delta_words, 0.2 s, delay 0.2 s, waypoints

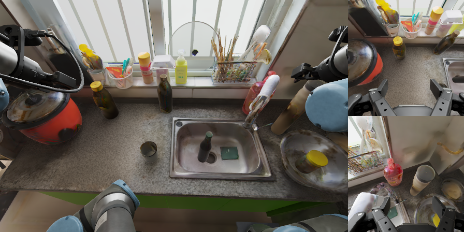R 454 355 410, 28 81 52, 91 -5 -41, 88. L -364 333 373, 3 87 49, 100 -2 -3, 88. Camera 747, -2 79 62, 100 2 0

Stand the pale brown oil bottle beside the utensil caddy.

R right 87 down 31 away 51 tipaway 11 cw 24 tipright 5
